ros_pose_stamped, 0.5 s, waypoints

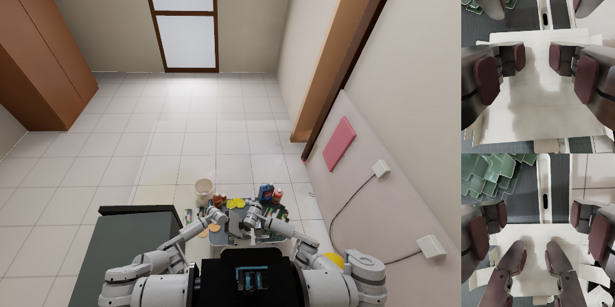R 430 -181 37, -1 -14 -99, -100 6 0, 101. L 437 -115 19, -3 -59 -81, -100 7 -1, 46. Camera -86 66 1549, 65 -3 -76, -3 -100 2
right_pose: {position: {x: 0.4303, y: -0.1809, z: 0.0368}, orientation: {x: 0.684, y: -0.726, z: 0.047, w: 0.051}}
right_gripper: {position: 0.1010}
left_pose: {position: {x: 0.4373, y: -0.1145, z: 0.0195}, orientation: {x: 0.647, y: -0.698, z: 0.214, w: 0.222}}
left_gripper: {position: 0.0455}

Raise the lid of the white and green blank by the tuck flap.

right_pose: {position: {x: 0.4332, y: -0.1831, z: 0.0293}, orientation: {x: 0.685, y: -0.725, z: 0.048, w: 0.051}}
left_pose: {position: {x: 0.4373, y: -0.1146, z: 0.0196}, orientation: {x: 0.647, y: -0.698, z: 0.214, w: 0.222}}
left_gripper: {position: 0.0456}
